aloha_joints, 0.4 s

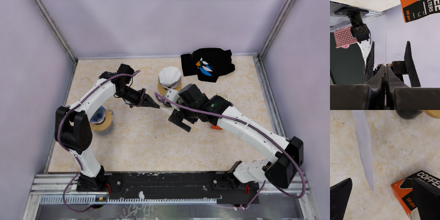R joints 46 75 71 -49 5 -21, 244 -96 193, 45 36 -81, 84 -47 26, 91. L joints -20 103 85 -61 53 -86, 282 34 204, -18 -79 -59, 89 -38 23, 0. Camera -157 -31 955, 49 3 -87, 0 -100 -4
[-0.349, 1.801, 1.484, -1.067, 0.919, -1.498, 0.00, 0.810, 1.317, 1.233, -0.857, 0.096, -0.370, 0.99]

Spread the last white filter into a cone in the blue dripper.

[-0.349, 1.801, 1.484, -1.067, 0.919, -1.498, 0.00, 0.677, 1.245, 1.131, -0.734, -0.024, -0.495, 1.00]
